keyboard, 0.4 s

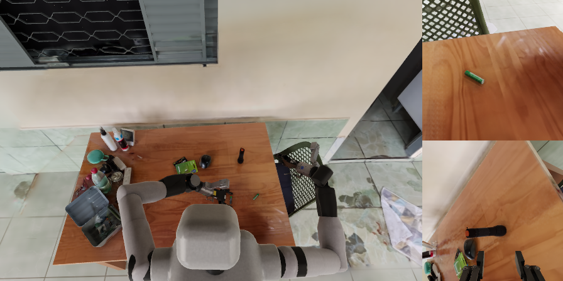R 335 1050 613, -48 58 66, 56 78 -28, 39. L 80 1237 463, 76 64 -9, -12 0 -99, 69. Camera 1250, -2 82 57, 100 2 0

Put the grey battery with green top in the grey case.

L> w1 x69
